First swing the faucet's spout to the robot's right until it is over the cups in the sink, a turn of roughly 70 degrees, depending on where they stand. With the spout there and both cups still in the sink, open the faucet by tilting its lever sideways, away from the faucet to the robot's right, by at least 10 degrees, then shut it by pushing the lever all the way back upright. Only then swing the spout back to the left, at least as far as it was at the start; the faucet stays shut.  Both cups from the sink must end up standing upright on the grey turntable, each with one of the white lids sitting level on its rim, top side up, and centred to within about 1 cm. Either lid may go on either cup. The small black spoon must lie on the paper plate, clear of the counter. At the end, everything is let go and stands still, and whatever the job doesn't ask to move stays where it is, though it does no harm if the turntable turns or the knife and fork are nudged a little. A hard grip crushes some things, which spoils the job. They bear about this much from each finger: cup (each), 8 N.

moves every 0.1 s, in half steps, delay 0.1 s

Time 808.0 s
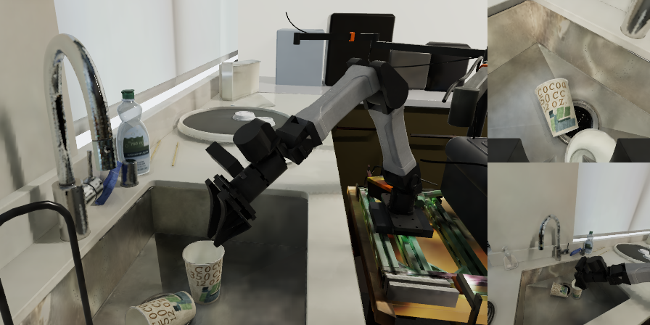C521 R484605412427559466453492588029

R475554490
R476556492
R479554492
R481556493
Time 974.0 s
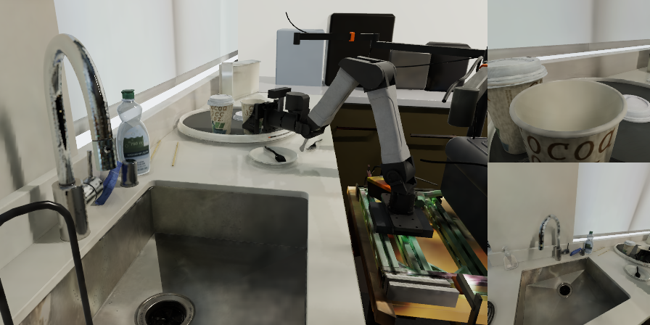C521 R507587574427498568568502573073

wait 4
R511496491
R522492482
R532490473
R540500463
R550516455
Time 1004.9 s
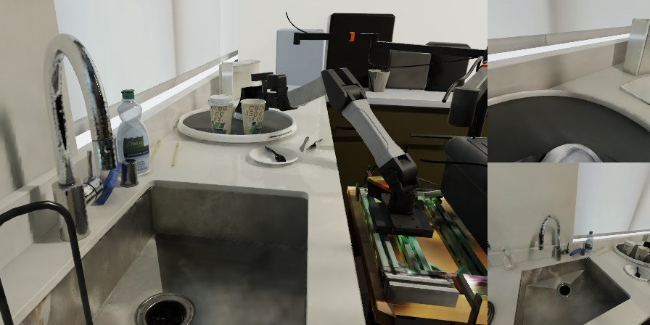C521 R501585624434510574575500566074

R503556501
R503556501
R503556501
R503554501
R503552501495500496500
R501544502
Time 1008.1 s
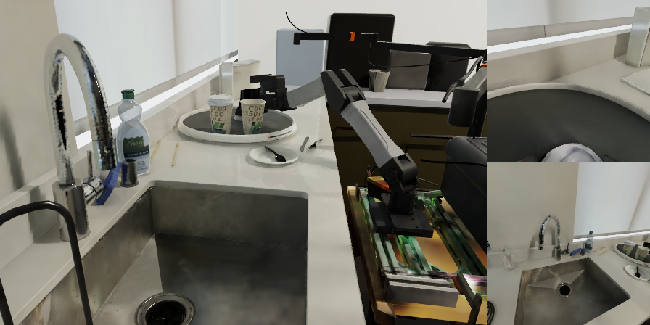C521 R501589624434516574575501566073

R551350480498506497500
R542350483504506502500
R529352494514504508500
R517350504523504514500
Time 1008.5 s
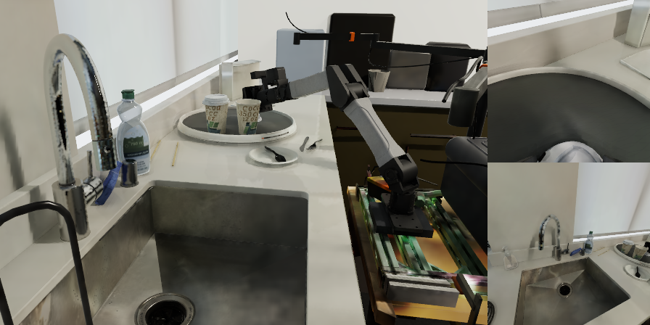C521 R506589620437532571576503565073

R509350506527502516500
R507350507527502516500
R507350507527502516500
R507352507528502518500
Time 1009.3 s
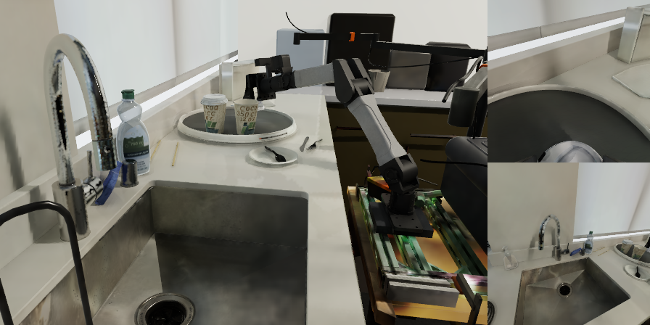C521 R508572620437524574576502565073

R559388463507508503500
R566422447502508499500
R559474432496508498500
R549518427492506495500
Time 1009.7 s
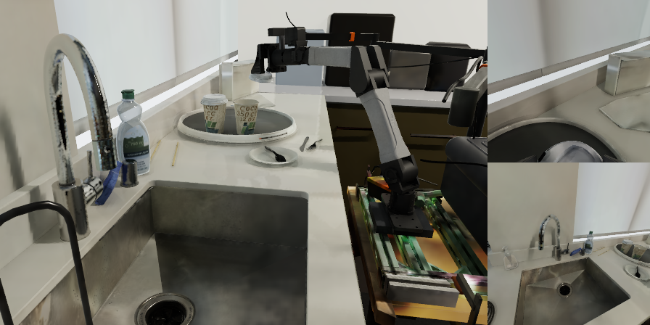C521 R517545613438512577578501563073

R536546437491506494500
R531552443491506494500
R533542444495506496500
R534528441499506498500
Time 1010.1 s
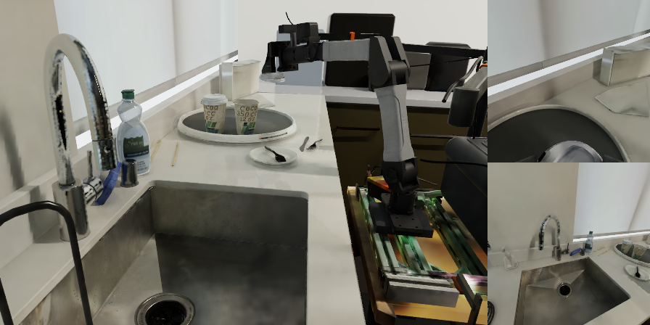C521 R527547601440518578580501561073

R531516433
R528508431
R521514432501502502500
R513522430500498500500
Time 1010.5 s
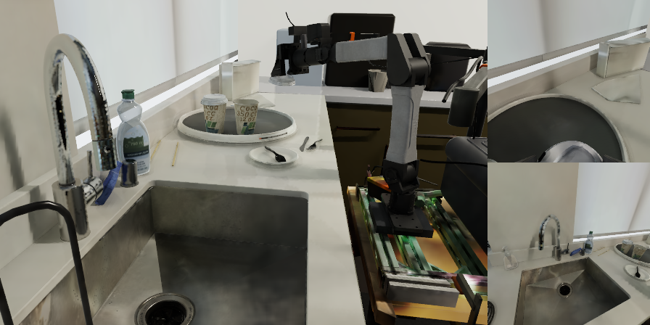C521 R534545588441517579580500560073

R506532430
R497540450
R486544455497496499500
R479544463497496499500
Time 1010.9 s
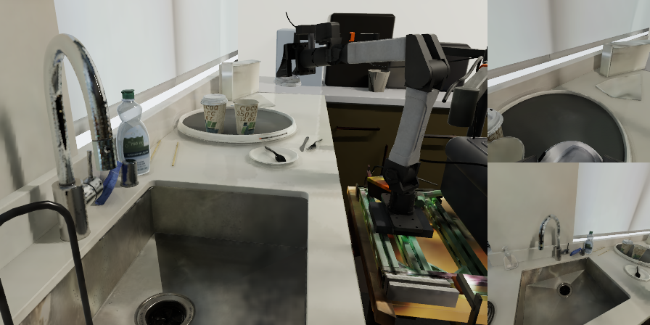C521 R536544578439516578579500562073

R480550461496494498500
R481542469
R482536476497496499500
R484534482
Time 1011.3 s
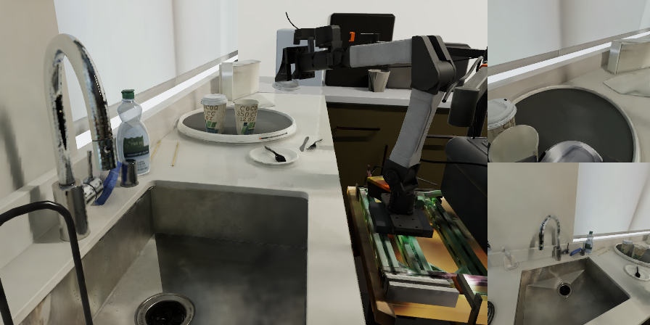C521 R534547572437517575576500564073

R484536482
R484538482497498499500
R485538483
R486536485497498499500
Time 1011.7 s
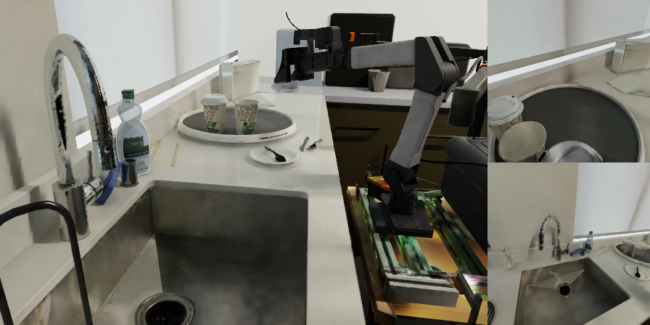C521 R533548569435517574575500566073

R484536486
R485534488
R487534494
R490532499
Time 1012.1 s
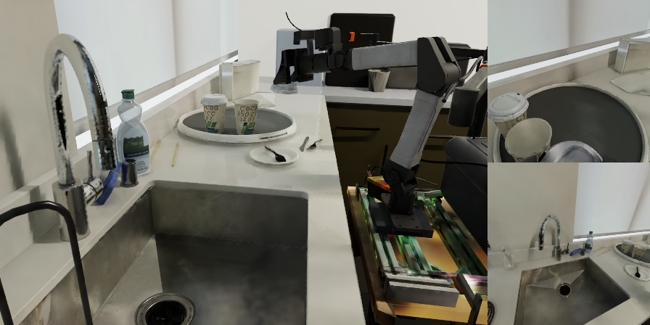C521 R532549567434517573574499567073

R491532501
R491532501
R491532501
R493528500
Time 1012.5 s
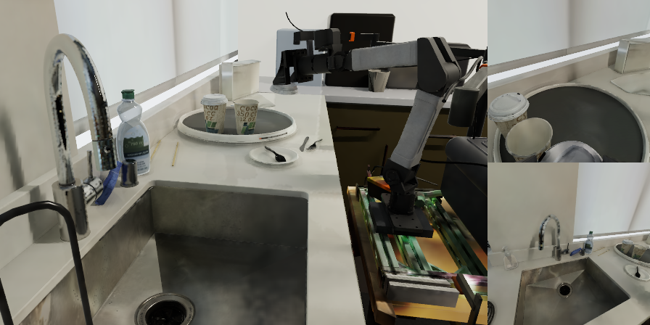C521 R532550566435518574575500566073

R494518501
R495510503
R496508505
R498510504
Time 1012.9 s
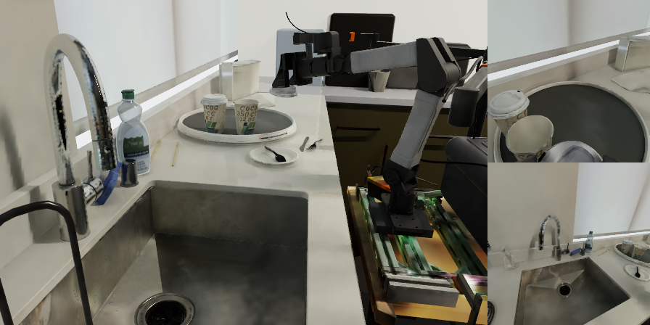C521 R531551566435517574575500566073

R497514502
R498514501
R498514501
R498510501
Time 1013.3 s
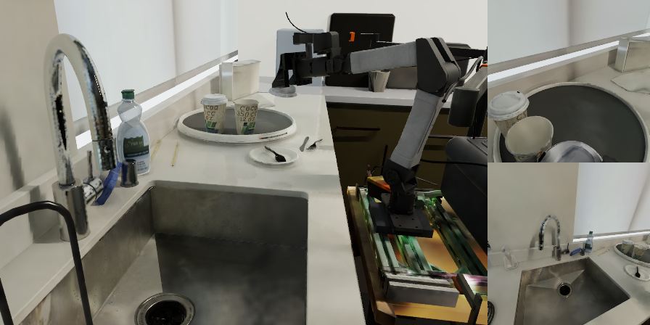C521 R531551567435517574575500566073

R500506500
hold
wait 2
R479500504500496500500
R458500508499494498500
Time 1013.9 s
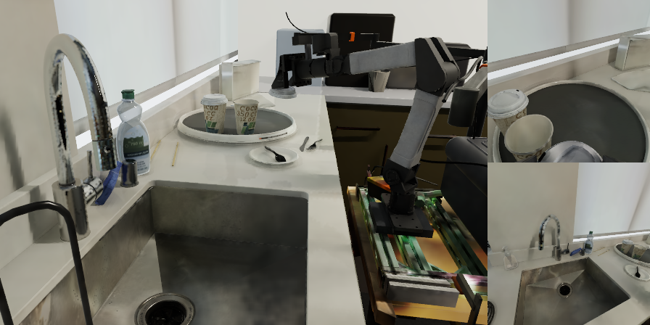C521 R531552567435518574575500566073

R439498512499490498500
R433480514501490502500
R436462514505492504500
R435458513506492506500
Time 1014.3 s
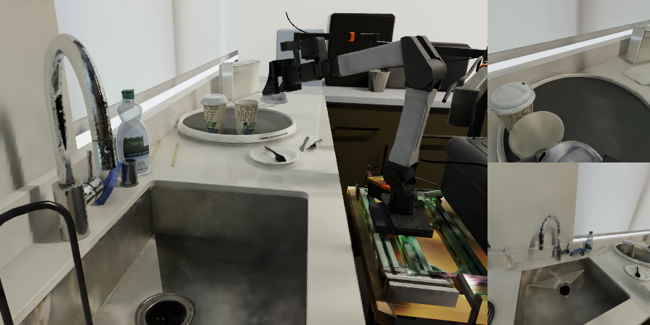C521 R521557568432522570572500570073

R434464511503490505500
R435472513502492503500
R436474514502492503500
R439476512501492502500
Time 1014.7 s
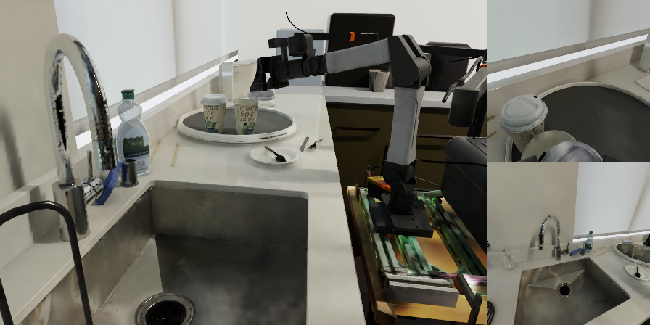C521 R510555571429521567568500573073

R457476506501494502500
R464482506501494502500
R468486506
R471488506
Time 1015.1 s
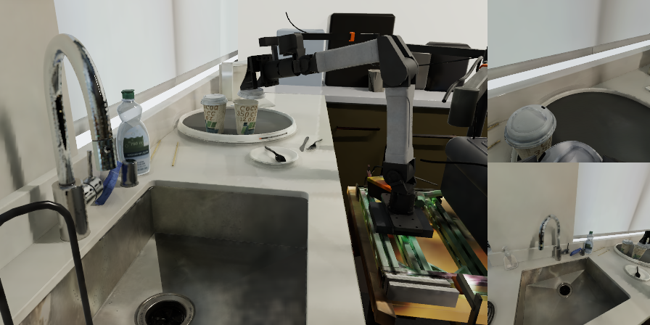C521 R504554572427520565567500574073

R476494503501496502500
R487496501
R492494503
R492496503
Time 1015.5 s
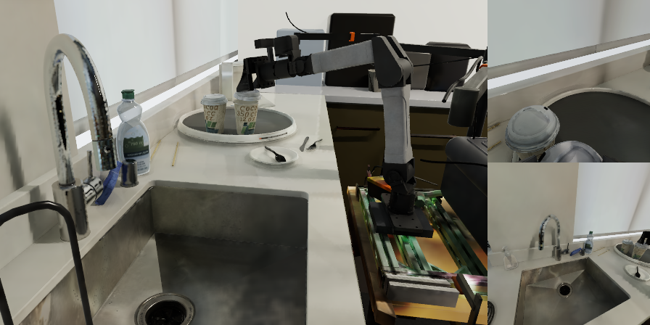C521 R501556572427521565566500575073

R492502503
R492508503
R494514501500498500500
R494512501
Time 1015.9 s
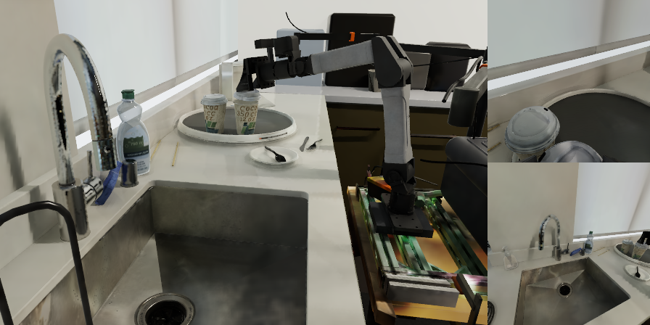C521 R501556573426520565566500575073

R494506501
R494502501
R496502500
R496500500
R496500500
R496500500
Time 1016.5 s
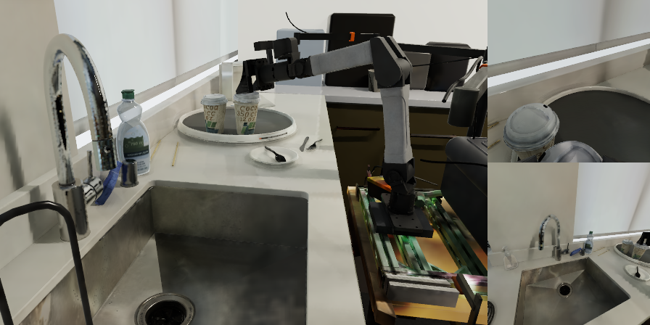C521 R501558573427521565566500575073

R496498500
R497496499
R499496498
R500496500
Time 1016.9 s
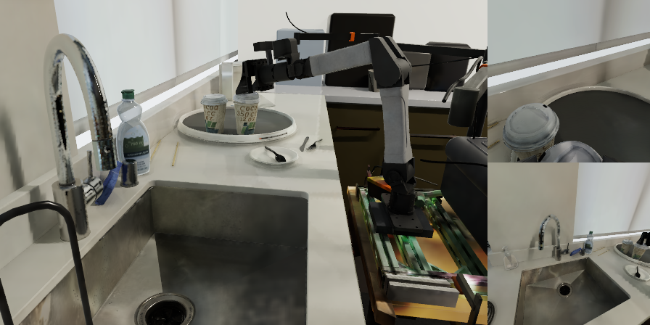C521 R501558573426521565566500575073

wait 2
R500498500501498502490
hold
R500498500500500500484
R502502499500500500485
R502502499500500500486
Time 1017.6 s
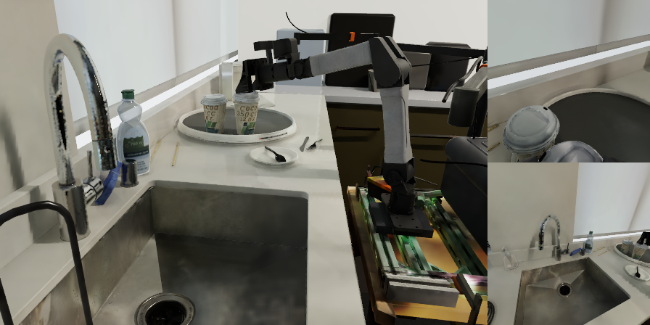C521 R501557573426520565566500575071

R502502499500500500486
hold
hold
hold
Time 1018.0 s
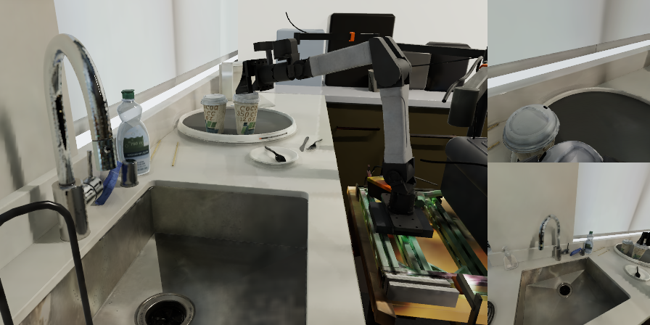C521 R501558573426520565566500575070

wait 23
R500498500500500500514
R500498500500500500505
hold
hold
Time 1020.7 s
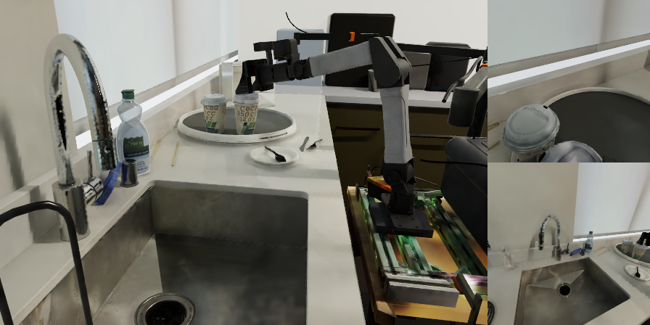C521 R501558573426520565566500575073

hold
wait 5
R500498500500500500477
R500498500500500500477
R500498500500500500480
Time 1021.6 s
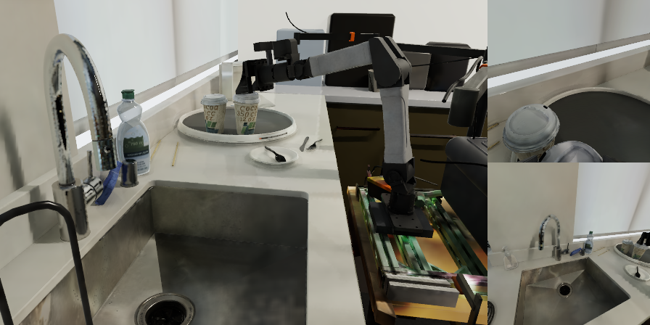C521 R501558573426520565566500575070

R500498500500500500481
R500498500500500500481
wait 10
R500498500500500500505
hold
hold
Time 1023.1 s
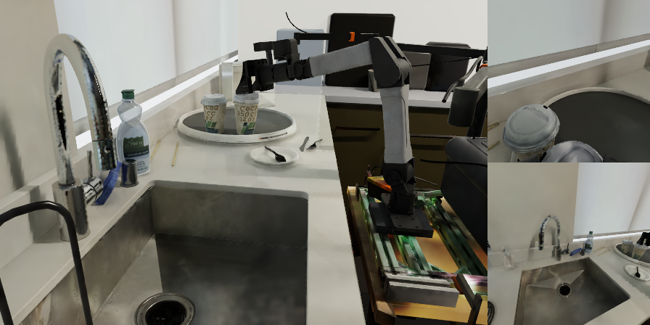C521 R501558573426520565566500575070

hold
hold
R500498500500500500514
hold
hold
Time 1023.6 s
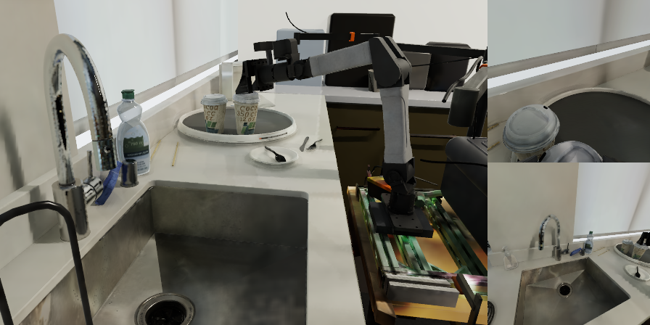C521 R501558573426520565566500575073

hold
hold
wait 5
R500500500500500500477
R500500500500500500477
